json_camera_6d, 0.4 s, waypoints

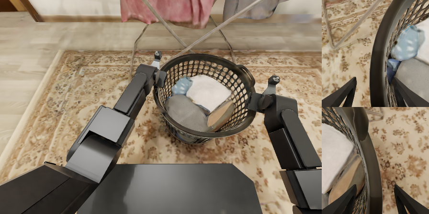R 402 -14 615, 18 -5 98, 95 28 -16, 59. L -19 -131 684, 17 -5 98, 95 27 -15, 59. Base. Camera 823, -1 -50 -87
{"right": {"position": [0.402, -0.014, 0.615], "rotation": [0.265, -0.960, -0.093, 0.948, 0.277, -0.157], "gripper": 0.059}, "left": {"position": [-0.019, -0.131, 0.684], "rotation": [0.258, -0.961, -0.096, 0.951, 0.270, -0.149], "gripper": 0.059}, "base": [0.000, 0.000, 0.000]}

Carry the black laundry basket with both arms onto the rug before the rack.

{"right": {"position": [0.396, -0.043, 0.555], "rotation": [0.258, -0.954, -0.149, 0.949, 0.280, -0.148], "gripper": 0.060}, "left": {"position": [-0.007, -0.160, 0.621], "rotation": [0.246, -0.957, -0.154, 0.947, 0.271, -0.173], "gripper": 0.060}, "base": [0.000, 0.000, 0.000]}
